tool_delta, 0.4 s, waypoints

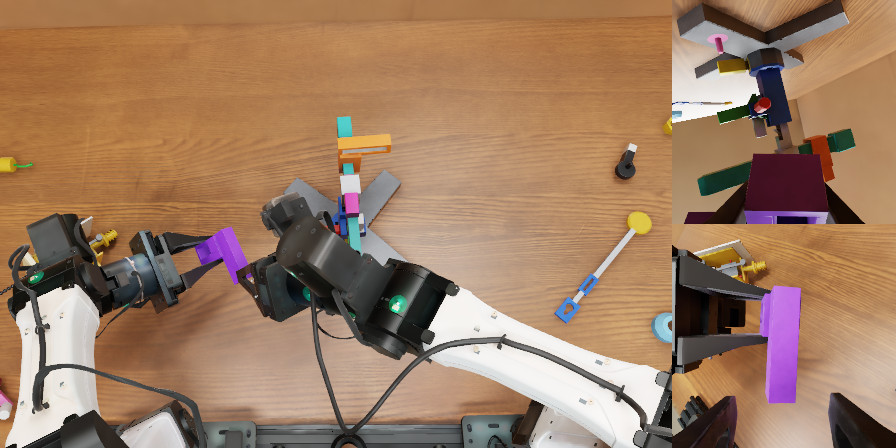R -93 700 190, -69 66 30, 70 50 51, 49. L -170 748 228, 78 43 46, -39 -24 89, 30. Camera 913, 0 94 34, 100 0 0

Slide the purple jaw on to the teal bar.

R498500502500499500501 L500485503491482486470
